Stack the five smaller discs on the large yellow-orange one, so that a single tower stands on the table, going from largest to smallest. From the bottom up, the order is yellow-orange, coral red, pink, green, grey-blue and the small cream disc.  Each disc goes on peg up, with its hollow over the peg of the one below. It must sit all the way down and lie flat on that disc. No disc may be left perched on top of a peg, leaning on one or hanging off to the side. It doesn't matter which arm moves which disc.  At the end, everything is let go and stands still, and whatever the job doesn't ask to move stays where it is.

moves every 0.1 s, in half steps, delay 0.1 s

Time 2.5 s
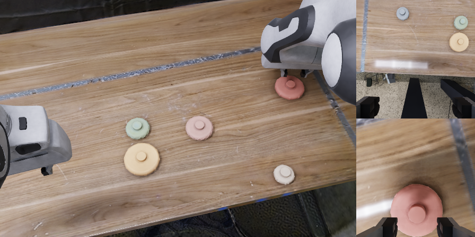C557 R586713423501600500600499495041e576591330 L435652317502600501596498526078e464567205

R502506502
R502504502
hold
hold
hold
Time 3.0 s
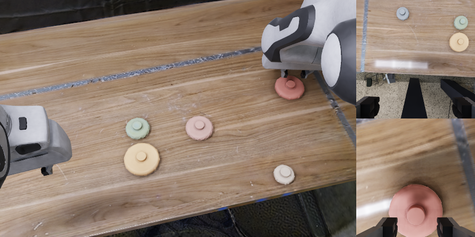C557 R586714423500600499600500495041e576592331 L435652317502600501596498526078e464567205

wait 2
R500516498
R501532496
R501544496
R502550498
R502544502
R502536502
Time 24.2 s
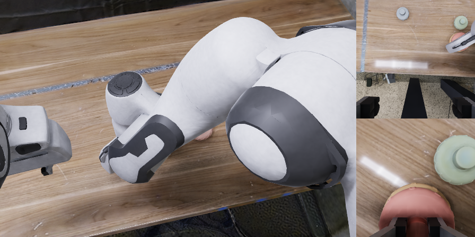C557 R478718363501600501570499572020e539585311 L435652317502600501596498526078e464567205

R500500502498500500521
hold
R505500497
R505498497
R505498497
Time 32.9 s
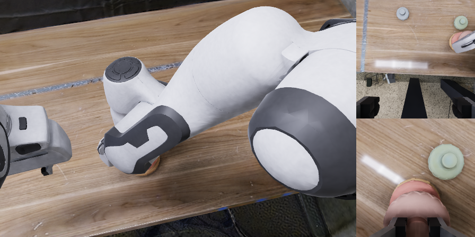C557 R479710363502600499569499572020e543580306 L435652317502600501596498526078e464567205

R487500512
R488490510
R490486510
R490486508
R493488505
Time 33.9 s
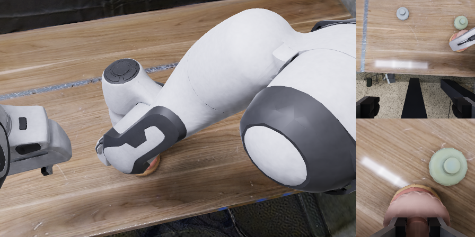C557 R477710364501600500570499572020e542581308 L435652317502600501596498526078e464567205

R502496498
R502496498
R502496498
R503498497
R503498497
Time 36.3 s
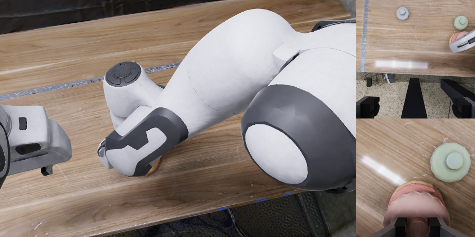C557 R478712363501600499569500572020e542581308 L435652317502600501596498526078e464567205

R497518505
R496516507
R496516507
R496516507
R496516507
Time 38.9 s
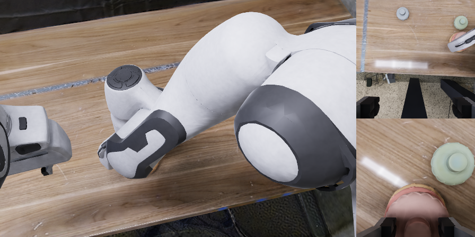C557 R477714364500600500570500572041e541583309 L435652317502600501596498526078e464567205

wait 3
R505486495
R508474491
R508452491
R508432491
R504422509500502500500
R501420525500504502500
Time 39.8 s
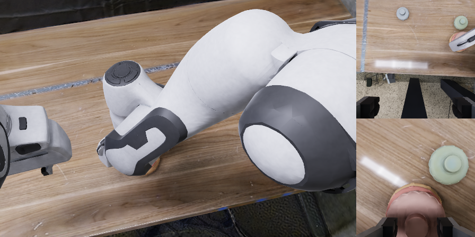C557 R478709365502600501570498572041e542581308 L435652317502600501596498526078e464567205

R492452566498508502500
R486486603497512503500
R483526619495514503500
R478560622495514505500
R477578589495510505500
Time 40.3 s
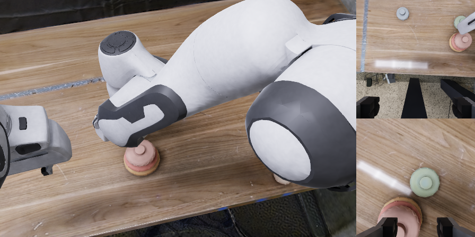C557 R477703380503600503574496567041e543583310 L435652317502600501596498526078e464567205

R478582557493506505500
R482556529495502505500
R484528515497500505500
R488504510498500508500
R490492508498500508500
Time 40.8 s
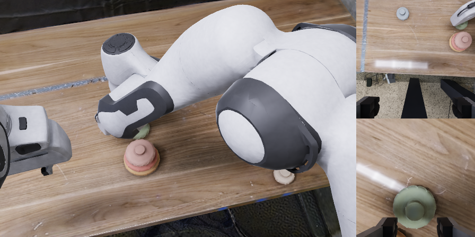C557 R475715386504600501576497565041e539592318 L435652317502600501596498526078e464567205

R493492505498500508500
R493494503498500508500
R496496501497500505500
R498496502
hold
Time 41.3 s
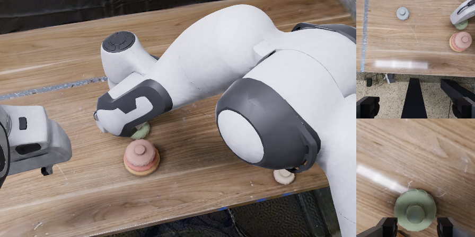C557 R474714387502600500577498564041e539593318 L435652317502600501596498526078e464567205

hold
hold
hold
R498516498
R498532498
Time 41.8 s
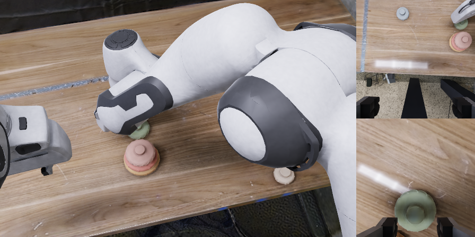C557 R474714387501600500576500565041e539593319 L435652317502600501596498526078e464567205

R498546500
R498556502
R500554502
R499546504
R499530506
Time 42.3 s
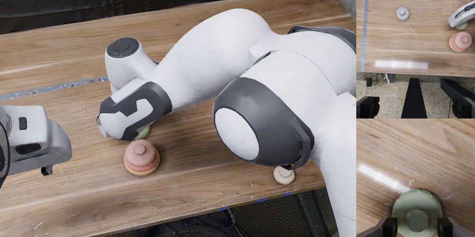C557 R475720386500600499576501565041e538595320 L435652317502600501596498526078e464567205

R498518508
R498510508
R498508508
R498508508
R498508508
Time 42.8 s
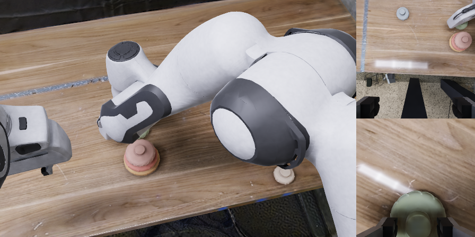C557 R474722386500600499576501565041e537597321 L435652317502600501596498526078e464567205

R501508506
R501506504
R500504502
hold
hold
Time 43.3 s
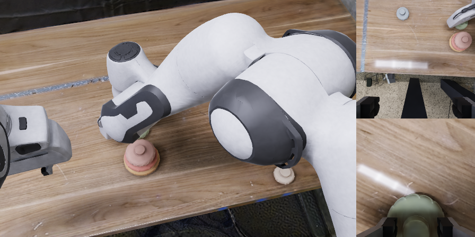C557 R474723387500600499576500565041e537598321 L435652317502600501596498526078e464567205

hold
hold
R500500498502500500460
R500500498502500500460
R505502497500500500475
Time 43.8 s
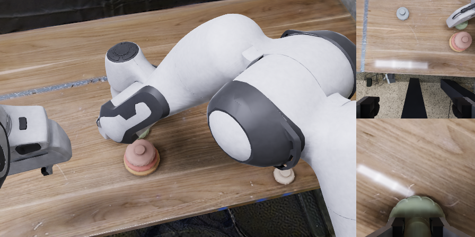C557 R474722387500600500576500565020e537598321 L435652317502600501596498526078e464567205

R507502497500500500480
R507502497500500500480
R507502497500500500480
R507486497
R507470497
R507440497
R505408495
R506368489
R510338480
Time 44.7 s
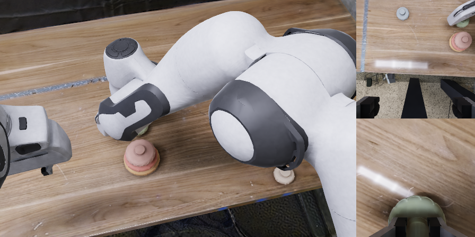C557 R473716389500600502576499565020e538594318 L435652317502600501596498526078e464567205

R517328448496496499490
R520332418494494499490
R526402377494490501490
R533470347492488500490
R534536360492490500490
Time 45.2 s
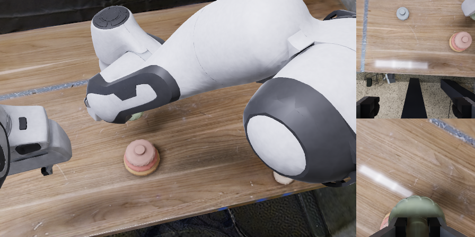C557 R474693379501600502573498569020e544581309 L435652317502600501596498526078e464567205

R531572386494492501490
R521570429
R513556460
R503530484
R497510493
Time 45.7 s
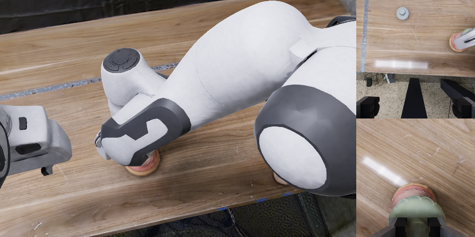C557 R478706365501600499569500572020e545578306 L435652317502600501596498526078e464567205

R497498497
R496492499
R496492499
R498492500
R498492498
R498492498
R498492498
R498492498
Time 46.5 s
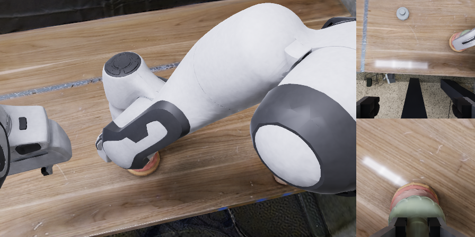C557 R477706364500600500570500571020e544579306 L435652317502600501596498526078e464567205

R498492498
R500496498
hold
hold
R504502499
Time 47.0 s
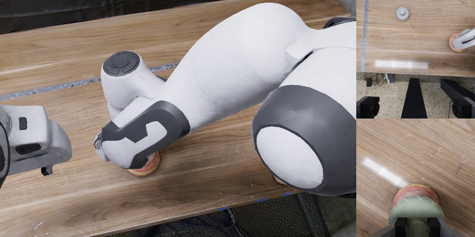C557 R477705364500600500570500571020e544579306 L435652317502600501596498526078e464567205

R504502499
R504500499
R504502499
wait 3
R500500502
R495502503
R495506503
R495512503
R495518503
R495524503
R495530503
R493532503
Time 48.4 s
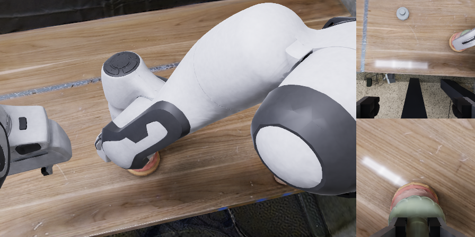C557 R478707364501600499570500571020e544579306 L435652317502600501596498526078e464567205

R494528499
R495522495
R494516499
R494514499
R494512499
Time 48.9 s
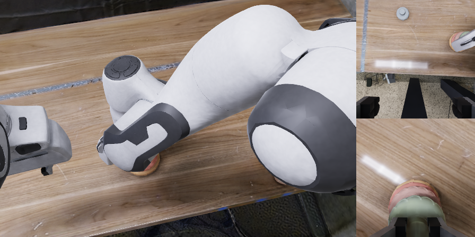C557 R478709364502600499570500571020e544580307 L435652317502600501596498526078e464567205

R494512501
R492512500
R492512500
R494512501
R496510501
R498508502
hold
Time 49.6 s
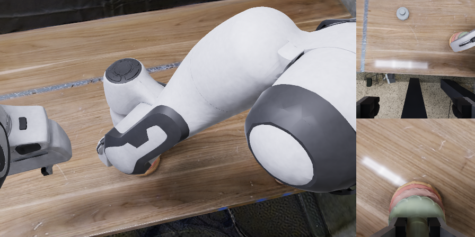C557 R478710363500600500570500571020e543580307 L435652317502600501596498526078e464566205

hold
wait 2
R498500500500500500522 L490514520500498500464
R498500502500500500522 L479526540500498500464
R502486498500500500521 L464552570500496500480
R505474495 L451574596
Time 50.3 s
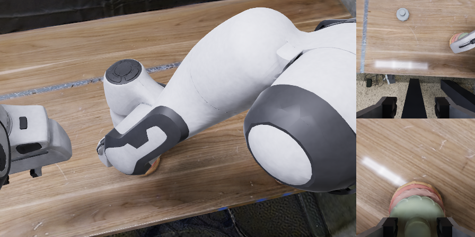C557 R478710363501600500570500571044e543580307 L434654319501600502596498527034e463565211

R505452495 L438596616496494501507
R505432495 L431610630494496501500
R518418500500504500500 L427620638494496501500
R532412505498510500500 L425624639494496501500
R563414520496520499500 L425626639
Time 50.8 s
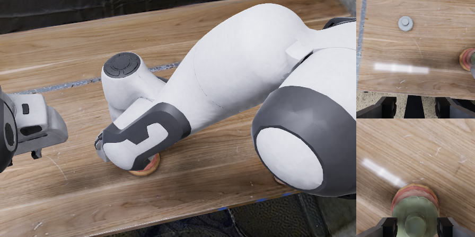C557 R477703365500600502571499571041e546577305 L425671338501600501595498530041e455561238

R591420532496528499500 L425624639498498502500
R619424546494536501500 L427624638
R632428551494538501500 L429624638500498500500
R636428554493540503500 L432624637500496500500
R634428551495540503500 L432624637
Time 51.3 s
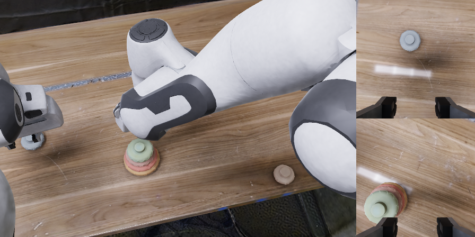C557 R496691378502600502583497555041e554572301 L414693359500600499595501532041e445569271

R630430551495540505500 L438614626
R629432548495540505500 L447604613502496498500
R614442539493536505500 L461586588
R599448534493534505500 L472570565
R571460521493528505500 L483544543
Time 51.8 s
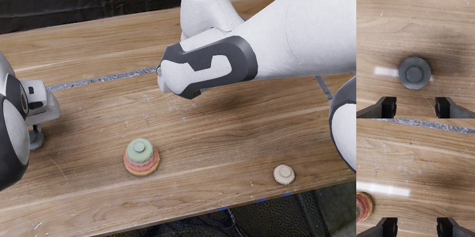C557 R520681391503600503594497534041e562568299 L405711374499600498594502534041e439583291

R548468514493524505500 L489522530
R524476503492516507500 L493508523
R507480495494510507500 L494500519
R498482491494506507500 L497500516
R496484489495504505500 L497502516
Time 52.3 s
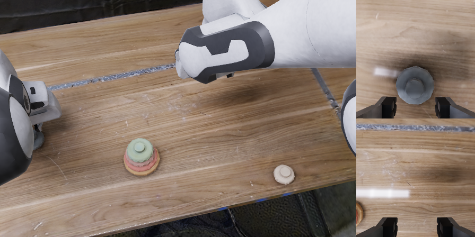C557 R527679394503600502597497525041e564568298 L405713377499600498594501535041e438587294

R496484489495502505500 L497504512
R496484489495502505500 L496504509
R498484491495502505500 L497506505
R497486493 L499504504
R501492496
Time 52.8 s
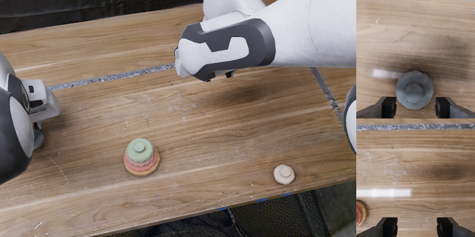C557 R526677393501600500598499522041e565567297 L404714378500600500594500535041e437587295

hold
R502504500
R502506500
R502506500
R500506500
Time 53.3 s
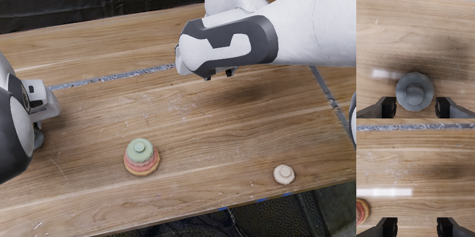C557 R527677393500600500597500523041e565567297 L404714378500600500594500535041e437588295

R500506500
R500506500
R500506500
R500506500
R500504500
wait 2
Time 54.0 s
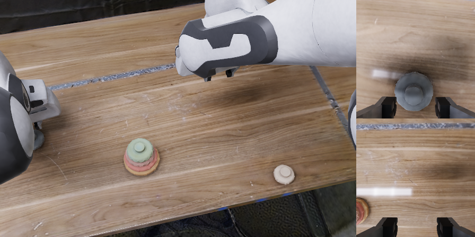C557 R527677393500600500597500523041e565567297 L404714378500600500594500534041e437588295

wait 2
L498514498
L497530497
L497542497
L494552499
L494550499
L496544501
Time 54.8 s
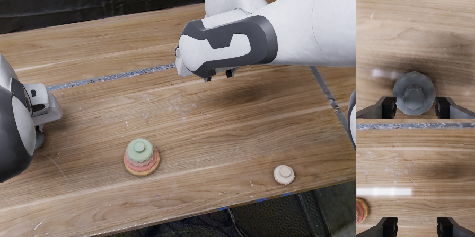C557 R527677393500600500597500523041e565567297 L404719377500600500594500535041e437590297

L495528503
L497516505
L496510507
L496506507
L494508507
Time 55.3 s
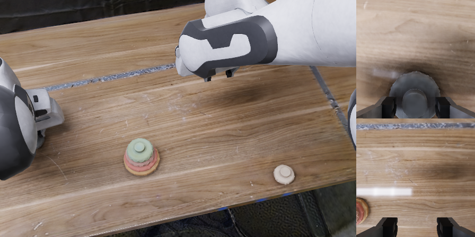C557 R527677393500600500597500523041e565567297 L404722377500600500594500535041e436592298

L495508505
L497508505
L497508503
L499506504
hold
hold
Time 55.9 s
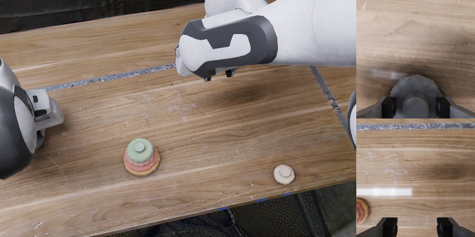C557 R527677393500600500597500523041e565567297 L404723378500600500594500535041e436592299

hold
hold
L500498500500500500460
L500498500500500500460
L501502496498500500474
L503504495498500500480
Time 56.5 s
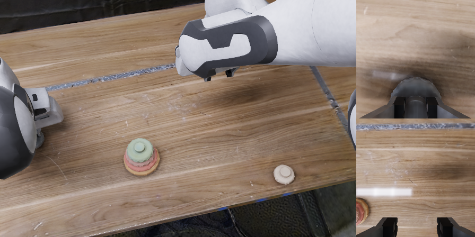C557 R527677393500600500597500523041e565567297 L403722379500600501594500535020e436592298

L503502495498500500480
L503502495498500500480
L506486493
L508470493
L527446489498506500490
L548422486498512500490
L587404476498520500490
L618394464498524502490
L645398451497528503490
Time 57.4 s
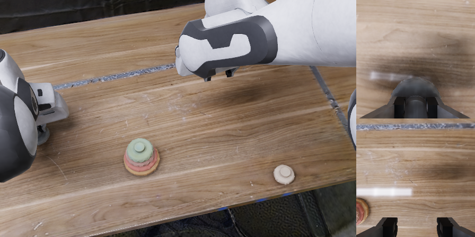C557 R527677393500600500597500523041e565567297 L415713379502600501596497526020e441586294

L660404442497532505490
L661414438497532505490
L657420436496532507490
L653428437496530507490
L650432438498528508490
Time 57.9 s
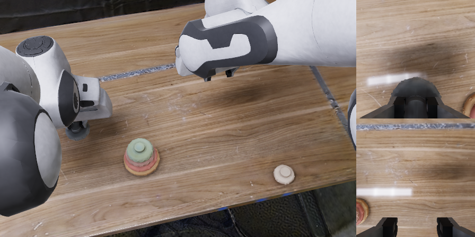C557 R527677393500600500597500523041e565567297 L445703374504600501600496507020e450576286

L650440440498528510490
L649448442500528510490
L630472448500526510490
L608492454500524510490
L563514464500518510490
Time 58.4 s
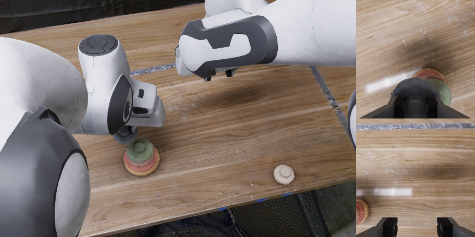C557 R527677393500600500597500523041e565567297 L475698367504600500599496487020e458572279

L528528475500510508490
L501522486502504509490
L491516494503500507490
L490506498505500507490
L490498498505500507490
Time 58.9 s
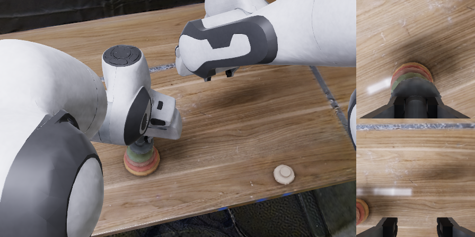C557 R527677393500600500597500523041e565567297 L480702364503600498598496483020e460572280

L490494500505500507490
L490494498505500507490
L490494498503498507490
L491494496
L493494494
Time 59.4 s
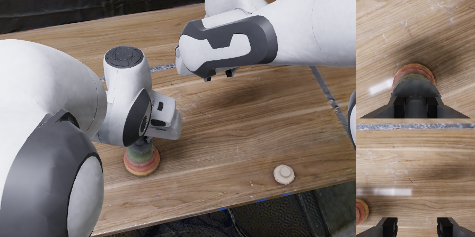C557 R527677393500600500597500523041e565567297 L479702365501600499598499483020e460573281

L497494495
L499492496
L501492496
L503494497
L503496497
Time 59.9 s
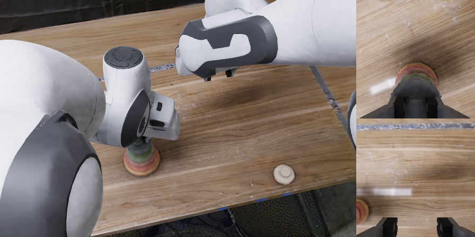C557 R527677393500600500597500523041e565567297 L479701364500600500599500483020e460572280

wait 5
L499502504
L501504506
L501508506
L503514507
L503520507
L503526507
L503532507
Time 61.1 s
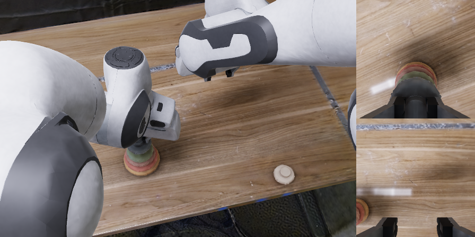C557 R527677393500600500597500523041e565567297 L479701364500600500599500483020e460572280

L502536509
L503532505
L502526502
L502520502
L501514504
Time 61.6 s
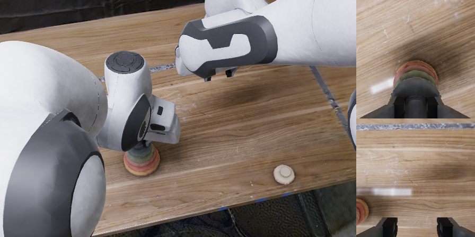C557 R527677393500600500597500523041e565567297 L479704363500600499599500483020e461573281

L503514507
L503512507
L503512507
L503512507
L503512507
L501512504
L501508504
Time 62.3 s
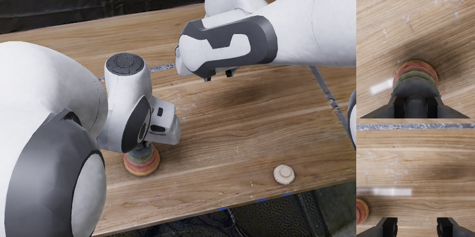C557 R527677393500600500597500523041e565567297 L479705363500600500599500483020e461573282

L501504504
L501500504
L501500504
L501500504
L501500504
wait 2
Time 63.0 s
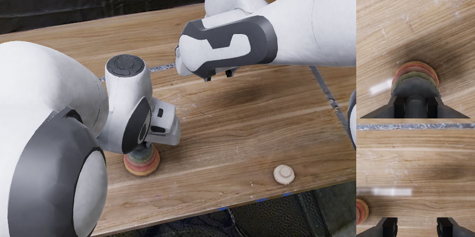C557 R527677393500600500597500523041e565567297 L479706364500600500599500483020e461574283

hold
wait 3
R518510483 L498498498500500500522
R538520465500504500500 L498498498500500500522
R564538440500506500500 L499486494500500500521
R584548422500508500500 L498472489
